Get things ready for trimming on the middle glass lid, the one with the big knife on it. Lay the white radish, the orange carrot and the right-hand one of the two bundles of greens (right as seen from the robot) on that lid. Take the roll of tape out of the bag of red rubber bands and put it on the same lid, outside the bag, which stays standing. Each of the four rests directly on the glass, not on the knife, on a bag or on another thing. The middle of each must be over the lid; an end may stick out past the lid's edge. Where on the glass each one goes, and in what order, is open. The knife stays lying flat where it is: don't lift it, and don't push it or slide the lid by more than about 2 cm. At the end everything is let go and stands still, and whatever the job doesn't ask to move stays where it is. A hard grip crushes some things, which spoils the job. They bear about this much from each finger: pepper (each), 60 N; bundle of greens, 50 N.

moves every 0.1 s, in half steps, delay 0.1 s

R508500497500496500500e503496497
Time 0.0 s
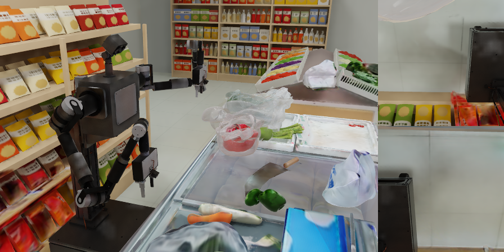C520 R455698596504600499468500405082e407698587 L515647800498600503466502406082e514632862 E500541

R528496484499486498500e507486485 L501496497
R557492476501472496500e517472475 L501496497
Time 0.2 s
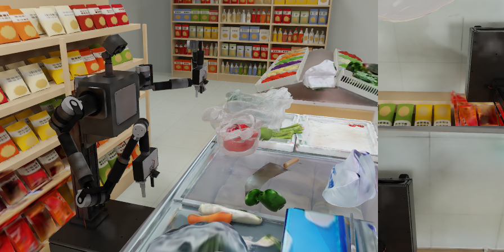C520 R457698596505600499470501405082e408698587 L515648800498600503466502406082e514633862 E500541

R579488466502462495500e522460467
R595484456502456493500e527450461
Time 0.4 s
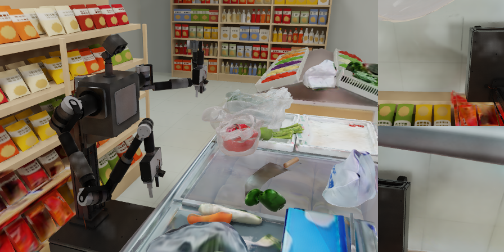C520 R465697595507600501483502401082e410695585 L515648800498600503466502406082e514633862 E500541

R603482449501456491500e527444457
R603482443501456491500e527440455
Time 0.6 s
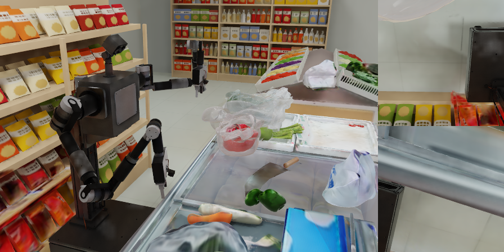C520 R476696591510599503501503400082e413690581 L515647800498600503466502406082e514632862 E500541

R595482439500460489500e523440458
R585480439500466489500e518444462
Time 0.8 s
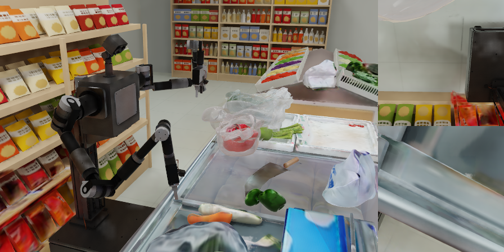C520 R488694586514599505518503402082e416684577 L515647800498600503466502406082e514632862 E500541

R568482440499472490500e514448468
R550484449499480492500e508460474
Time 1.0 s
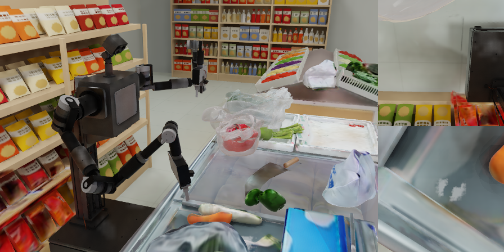C520 R497693581517598507530501405082e418679574 L515647800498600503466502406082e514632862 E500541

R528490465499490496500e502474482
R508496480e499488490
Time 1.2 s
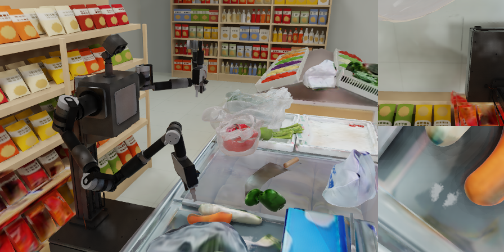C520 R502691577519598508536500407082e419675572 L515647800498600503466502406082e514632862 E500541

R496498489
R495500491
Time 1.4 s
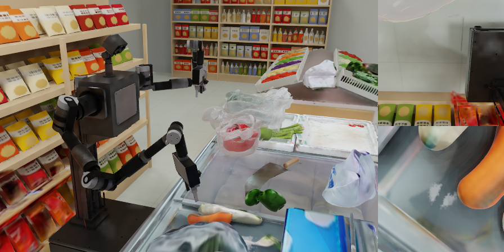C520 R503691576520598507537499407082e420674572 L515647800498600503466502406082e514632862 E500541

R497500492
R495500493
R495500491
R498500494
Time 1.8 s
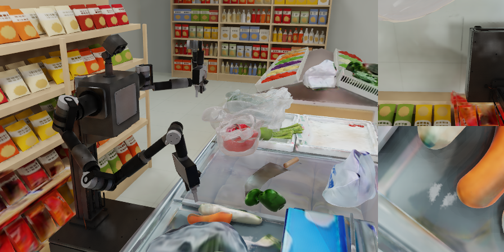C520 R502691575520598507537499407082e419674571 L515647800498600503466502406082e514632862 E500541

hold
hold
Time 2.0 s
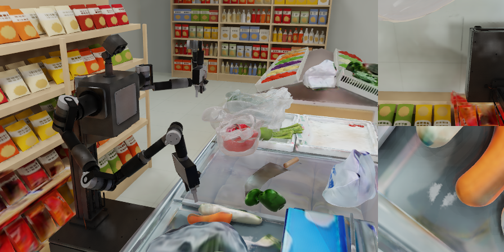C520 R502691575520598507537499407082e419674571 L515647800498600503466502406082e514632862 E500541

hold
B505500498
B510500498
B515500497
B518500497
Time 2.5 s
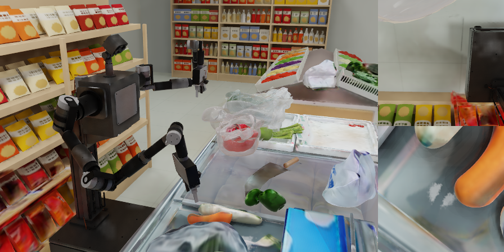C520 R503691575520598507537499407082e420674571 L516647800498600503466502406082e515632862 E500541

B519500497
B520500497
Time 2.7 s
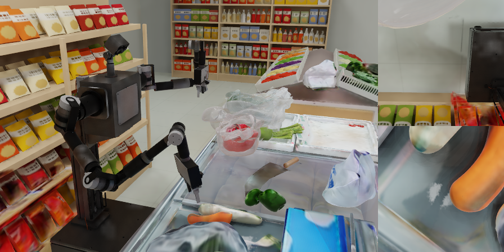C520 R505691574520598507537499407082e422674570 L518647799498600503466502406082e518632861 E500541

B520500497
B520500497
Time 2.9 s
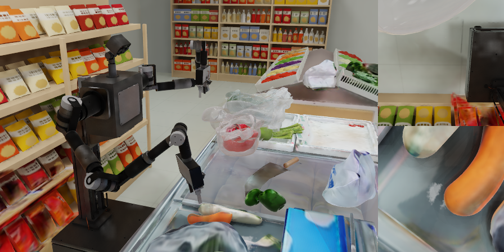C520 R507691573520598507536499407082e424674569 L521647797498600503466502406082e520632860 E500541

B520500497
B520500497
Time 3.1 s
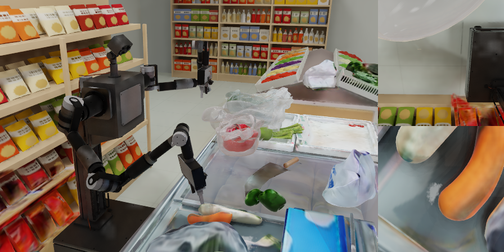C520 R509691571520598507536499407082e426674568 L523647796498600503465502406082e523632858 E500541

B519500497
B519500497
